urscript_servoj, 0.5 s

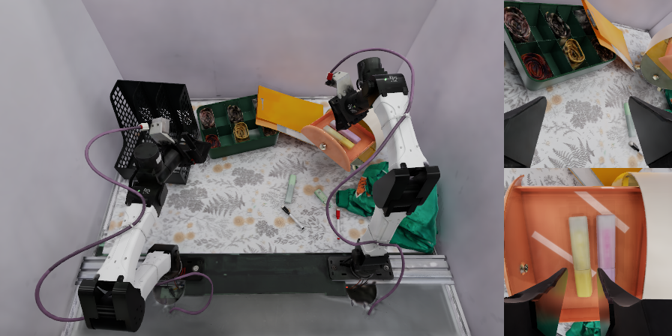R joints 4 106 118 -74 -15 -30, 403 -251 253, 42 28 -86, 61 -79 4, 32. L joints -4 51 39 0 20 -27, 320 211 258, 90 -39 -18, -26 -83 49, 90. Camera -185 24 955, 52 2 -86, 0 -100 -2
servoj([0.0649, 1.8573, 2.0571, -1.3000, -0.2675, -0.5309]) # right
rq_move(163) # right
servoj([-0.0720, 0.8988, 0.6873, 0.0087, 0.3454, -0.4641]) # left
rq_move(0) # left

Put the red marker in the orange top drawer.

servoj([0.1269, 1.3826, 1.5461, -1.2105, 0.2269, -0.2198]) # right
rq_move(166) # right
